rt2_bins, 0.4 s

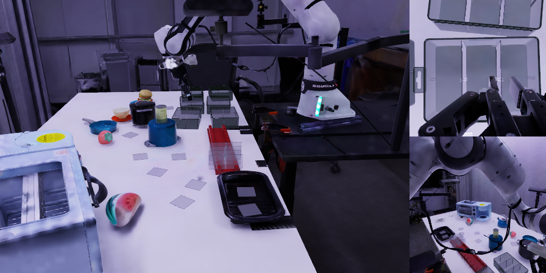R 499 -304 73, -37 -2 -93, -3 100 -1, 22. Camera 500 1313 534, -4 -92 -38, -100 5 0

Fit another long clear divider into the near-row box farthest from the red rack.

0 113 196 135 128 128 128 191
